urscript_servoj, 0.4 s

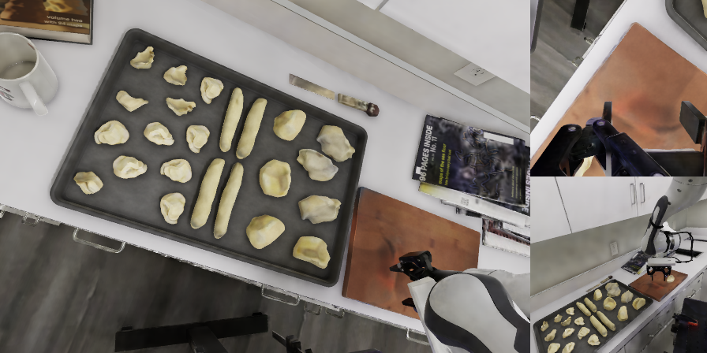R joints -3 8 -36 -147 12 154 23, 344 -292 110, 2 1 -100, 96 29 2, 67. Camera 449 200 724, 19 -32 -93, -7 -95 32
servoj([-0.0523, 0.1347, -0.6315, -2.5713, 0.2026, 2.6890, 0.3962])
rq_move(59)

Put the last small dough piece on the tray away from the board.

servoj([-0.1478, 0.2343, -0.6582, -2.4426, 0.2665, 2.6164, 0.3494])
rq_move(61)
